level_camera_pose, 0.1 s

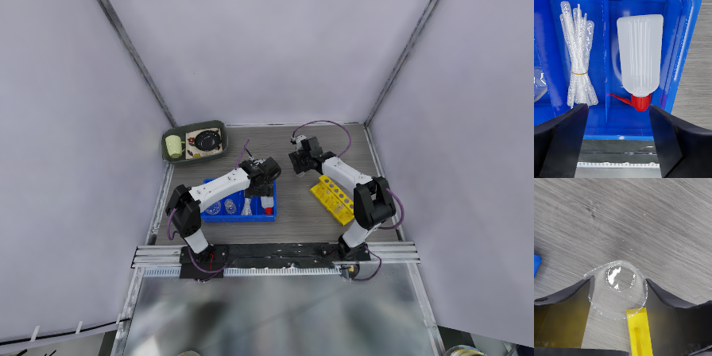R 137 852 550, -27 77 58, 89 -3 46, 55. L -56 840 393, -2 94 33, 100 0 4, 67. Camera 966, -2 87 50, 100 3 0
R534713388473577558589497546055 L486710348498594533600500504067

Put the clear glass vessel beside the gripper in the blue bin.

R524705383465577554581496558013 L475706345498595531600500505067
